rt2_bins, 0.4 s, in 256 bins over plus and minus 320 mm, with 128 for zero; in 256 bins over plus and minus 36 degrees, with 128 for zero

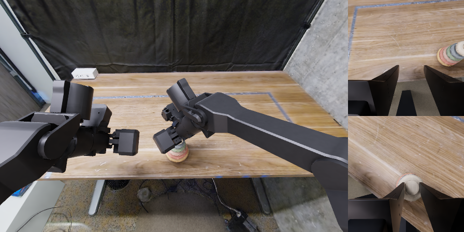R 393 28 127, 40 29 -87, 57 -82 -1, 22. L 335 214 188, 58 -6 -81, -10 -99 0, 43. Camera 84 40 547, 69 -1 -72, -3 -100 -1

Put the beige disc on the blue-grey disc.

0 128 128 126 128 128 128 230 128 128 128 128 128 128 128
